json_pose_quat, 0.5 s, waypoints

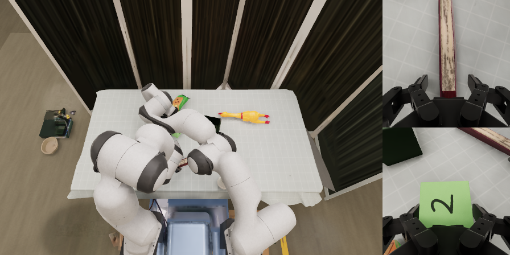R 543 153 39, -22 -43 -88, -87 48 -1, 85. L 331 115 29, 9 -33 -94, -91 -41 6, 70. Camera -83 17 1209, 48 3 -88, 8 -100 1
{"right": {"position": [0.543, 0.153, 0.039], "rotation": [0.209, 0.490, -0.836, 0.132], "gripper": 0.085}, "left": {"position": [0.331, 0.115, 0.029], "rotation": [0.117, 0.831, -0.528, 0.129], "gripper": 0.070}}

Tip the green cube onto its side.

{"right": {"position": [0.545, 0.152, 0.045], "rotation": [0.209, 0.502, -0.830, 0.125], "gripper": 0.020}, "left": {"position": [0.332, 0.114, 0.030], "rotation": [0.118, 0.831, -0.528, 0.130]}}
